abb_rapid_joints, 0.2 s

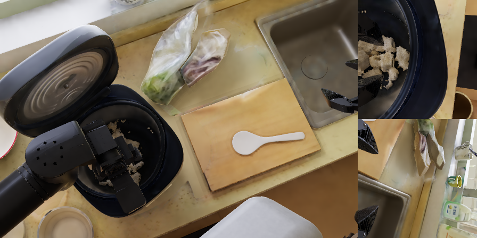R joints 3 -8 -46 -130 31 47 93, 384 -445 188, 77 30 -57, 39 -92 3, 92. L joints -84 47 -96 -111 -16 -15 -80, 377 116 114, 0 0 -100, -11 99 0, 56. Camera 161 51 1060, 28 -12 -95, -38 -93 0
T_ROB_R: MoveAbsJ [2.6,-7.9,-46.5,-130.0,31.3,46.8,92.8], vmax, fine, tool0;
T_ROB_R: g_MoveTo 92.4;
T_ROB_L: MoveAbsJ [-83.7,46.9,-96.3,-111.4,-16.1,-15.4,-79.7], vmax, fine, tool0;
T_ROB_L: g_MoveTo 55.5;

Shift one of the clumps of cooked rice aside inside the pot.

T_ROB_L: MoveAbsJ [-84.2,47.2,-96.6,-110.2,-17.0,-19.4,-78.8], vmax, fine, tool0;
T_ROB_L: g_MoveTo 55.9;
